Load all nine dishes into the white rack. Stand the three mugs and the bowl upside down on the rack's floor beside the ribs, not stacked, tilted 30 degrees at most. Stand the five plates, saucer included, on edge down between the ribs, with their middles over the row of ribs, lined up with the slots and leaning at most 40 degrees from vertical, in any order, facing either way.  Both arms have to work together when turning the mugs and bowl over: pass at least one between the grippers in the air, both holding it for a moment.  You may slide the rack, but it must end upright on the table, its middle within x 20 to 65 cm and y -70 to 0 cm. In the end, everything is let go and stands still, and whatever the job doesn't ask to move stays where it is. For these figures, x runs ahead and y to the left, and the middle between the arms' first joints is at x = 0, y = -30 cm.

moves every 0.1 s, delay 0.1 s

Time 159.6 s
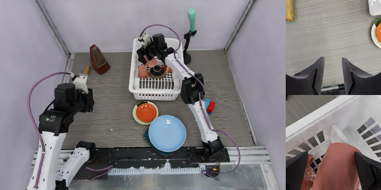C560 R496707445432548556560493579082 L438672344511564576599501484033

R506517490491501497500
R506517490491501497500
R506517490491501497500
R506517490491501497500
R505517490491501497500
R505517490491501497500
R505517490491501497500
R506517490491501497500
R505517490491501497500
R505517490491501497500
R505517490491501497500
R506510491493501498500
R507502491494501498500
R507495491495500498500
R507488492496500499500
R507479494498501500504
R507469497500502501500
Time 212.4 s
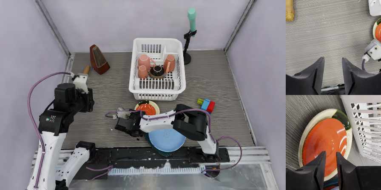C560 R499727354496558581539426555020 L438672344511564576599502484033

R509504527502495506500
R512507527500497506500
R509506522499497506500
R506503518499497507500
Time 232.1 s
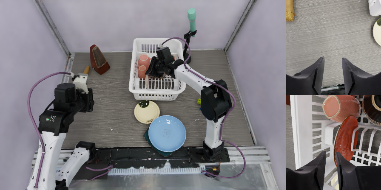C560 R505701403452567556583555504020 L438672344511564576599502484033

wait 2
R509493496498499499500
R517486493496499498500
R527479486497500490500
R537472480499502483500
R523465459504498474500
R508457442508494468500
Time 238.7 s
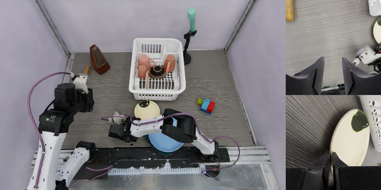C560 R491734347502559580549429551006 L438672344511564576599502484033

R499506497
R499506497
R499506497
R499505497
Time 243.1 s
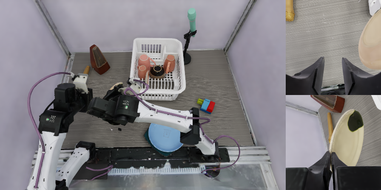C560 R463658350490534594562575479004 L438672344511564576599502484033

R558471544517513459497
R580475554501504452497
R593472563490498452497
R598471561481490460497
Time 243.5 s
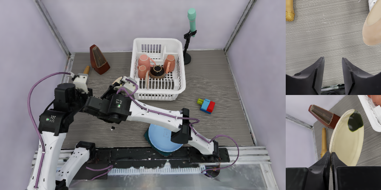C560 R470664362504531595582553479004 L438672344511564576599502484033

R597462552476484470497
R592462541476478479497
R586466534477475485497
R579473529480474493497
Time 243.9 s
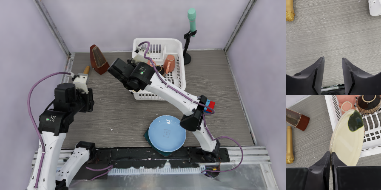C560 R489663380502554584592532477004 L438672344511564576599502484033

R574477525482473498497
R568478521486475506497
R561475519489476513497
R555476516491479519497
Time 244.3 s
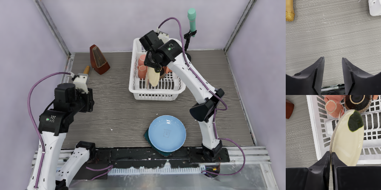C560 R512667393484576562594531485004 L438672344511564576599502484033

R548473516494480524497
R545476515496482528497
R543477513497483531497
R544485513498486532497
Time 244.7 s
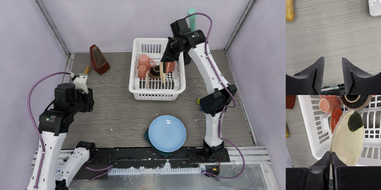C560 R525670401462579548585550485004 L438672344511564576599502484033

R546490514500488533497
R543505513501492525497
R539516510503496517497
R522515502504496509497
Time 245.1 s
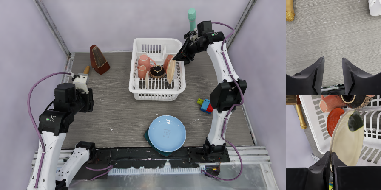C560 R543679409439569538565572476004 L438672344511564576599502484033

R509511494505495504497
R500492493508494502497
R500481495510494501497
R501474496511495500497
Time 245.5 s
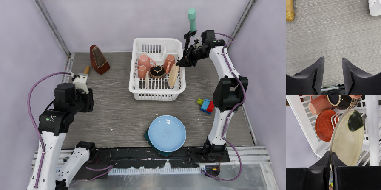C560 R545688408436568535563573472004 L438672344511564576599502484033

R502473495510496499497
R503475494509496499497
R503475494509496499497
R503475494508497499497
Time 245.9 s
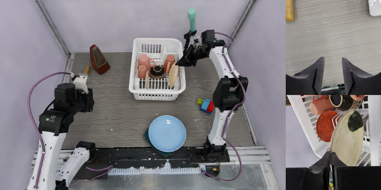C560 R545688409435567535563574475004 L438672344511564576599502484033

R502476494507498499497
R502478495505499500497
R501484497504499500497
R501494500
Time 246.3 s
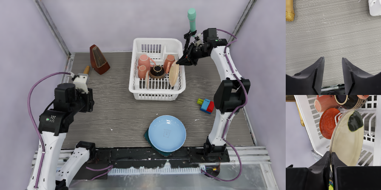C560 R545681407434565538564575483004 L438672344511564576599502484033

R500503501
R501507501
R501507502
R501506502
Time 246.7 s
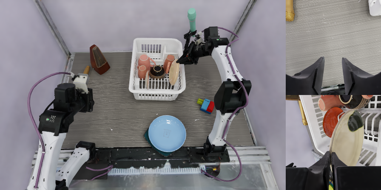C560 R545680406434564538564575484004 L438672344511564576599502484033

R501506502
R501506502
R501506502
R501506502
R500506502
R501511505
R501516508501501500497
R502521507
R502523505500501500497
R502519503
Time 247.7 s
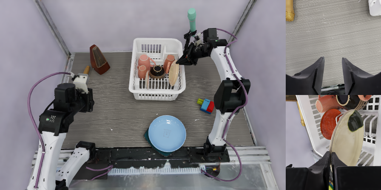C560 R545685407434565537564575483004 L438672344511564576599502484033

R502512503
R502511503
R502511502
R503511502
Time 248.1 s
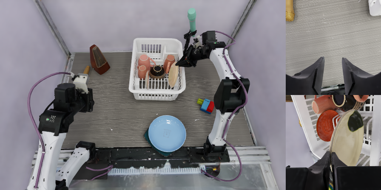C560 R545687408434565537564575483004 L438672344511564576599502484033

R503510502
R504511501
R504511501501501501497
R504511501
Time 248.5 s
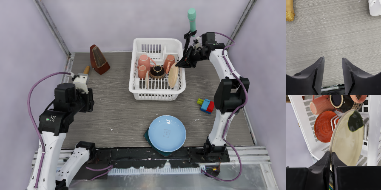C560 R545690408434565537564575482004 L438672344511564576599502484033

R504509501
R504509502
R504511503503500502497
R503516500501500502497
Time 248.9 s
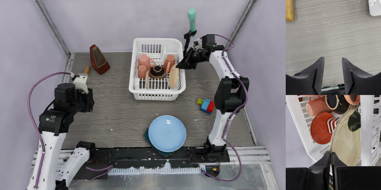C560 R546693408434565538564575482004 L438672344511564576599502484033

R503519497500500502497
R502514497
R502508499
R502503500
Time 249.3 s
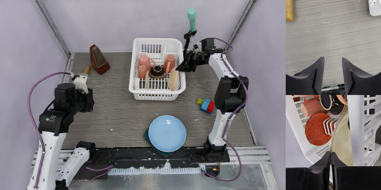C560 R546698407433565537563576481004 L438672344511564576599502484033

R502501501
R502501500501500500519
R502502499500500500519
R502502499500500500517
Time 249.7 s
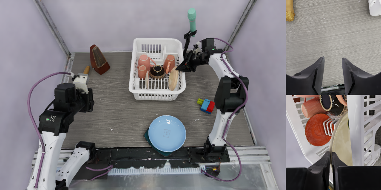C560 R546697408433563538562576482021 L438672344511564576599502484033

R502503499
R502504498
R501503498
R501502499
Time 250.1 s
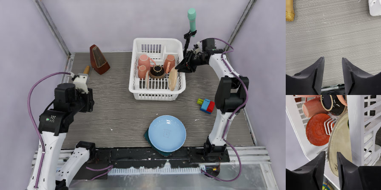C560 R547698408432563538561577482022 L438672344511564576599502484033

hold
hold
hold
hold
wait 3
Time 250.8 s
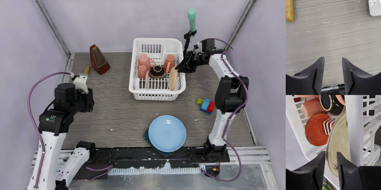C560 R547698408433564538562576482022 L438672344511564576599502484033

hold
hold
hold
hold
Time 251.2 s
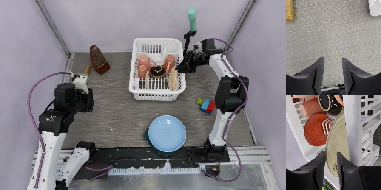C560 R547698408433564538562576481022 L438672344511564576599502484033

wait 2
R503503497498500491500
R507508494496501481500
R509507495496501474500
R507505497497501472500
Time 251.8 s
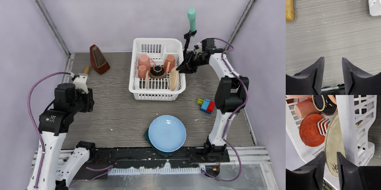C560 R549699407440570537568570479022 L438672344511564576599502484033

R505504496497500472500
R505506496496500473500
R509499494495499480500
R512493493494498487500
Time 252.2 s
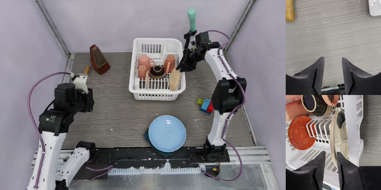C560 R549696406458583538584551481022 L438672344511564576599502484033

R521488490492500491500
R526484487490502493500
R519483476489503488500
R509485465487503482500
